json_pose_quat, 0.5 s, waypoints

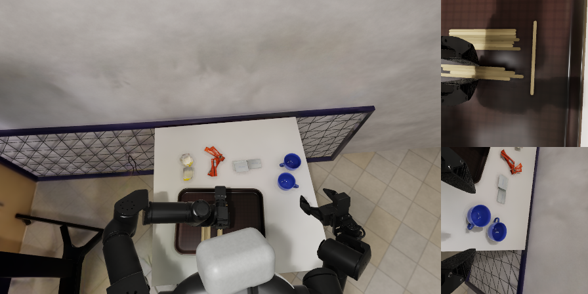R 377 -351 245, 79 19 -59, 24 -97 1, 92. L 293 27 29, 0 1 -100, -5 -100 -1, 22. Camera 73 20 1316, 44 -1 -90, -4 -100 -1
{"right": {"position": [0.377, -0.351, 0.245], "rotation": [0.052, -0.884, -0.109, -0.452], "gripper": 0.092}, "left": {"position": [0.293, 0.027, 0.029], "rotation": [0.006, -1.000, 0.023, 0.002], "gripper": 0.022}}

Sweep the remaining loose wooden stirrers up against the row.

{"left": {"position": [0.295, 0.045, 0.026], "rotation": [0.003, -1.000, 0.019, 0.000], "gripper": 0.015}}
